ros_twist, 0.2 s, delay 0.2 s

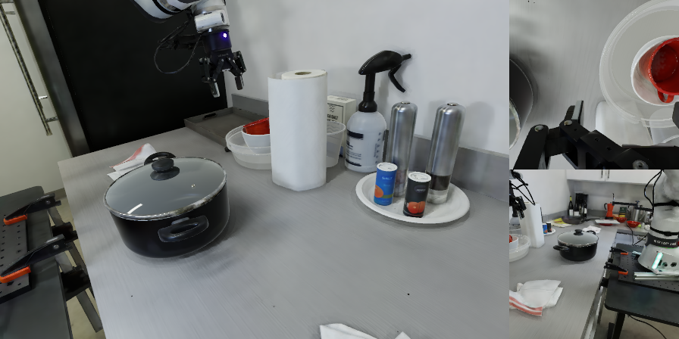R 695 57 226, 4 -17 -98, 98 18 0, 88. Camera 262 -668 396, 50 74 -44, 80 -59 -9

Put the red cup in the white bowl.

twist: {linear: {x: 0.002, y: 0.000, z: 0.000}, angular: {x: 0.00, y: 0.00, z: 0.00}}
gripper: {position: 0.087}
